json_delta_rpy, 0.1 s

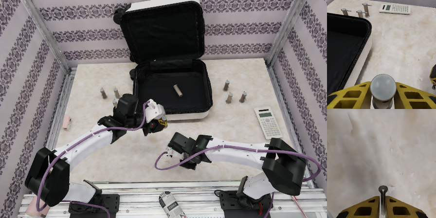R 164 -80 59, 27 12 -95, 91 -34 22, 3. L 272 10 188, 25 -84 -49, -96 -27 -2, 20. Camera -174 -15 977, 54 3 -84, -2 -100 -4

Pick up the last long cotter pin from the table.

{"right": {"position": {"x": 2.0, "y": 1.7, "z": 4.1}, "rotation": {"roll": 2.3, "pitch": -1.5, "yaw": -2.9}, "grip": 0.00}, "left": {"position": {"x": -3.3, "y": -0.4, "z": -13.3}, "rotation": {"roll": -0.1, "pitch": 0.0, "yaw": -2.7}, "grip": 0.00}}
